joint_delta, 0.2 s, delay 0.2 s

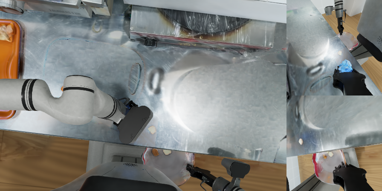R joints -51 107 -84 -113 -115 -90 157, 10 -232 -62, 9 49 -87, -15 -86 -49, 4. L joints -66 -82 136 106 88 71 -141, 191 16 73, -19 -32 -93, -86 51 0, 37. Camera 278 15 808, -2 -4 -100, 12 -99 4

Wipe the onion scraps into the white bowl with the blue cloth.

R500500500500500500500496 L608601487601513474483463
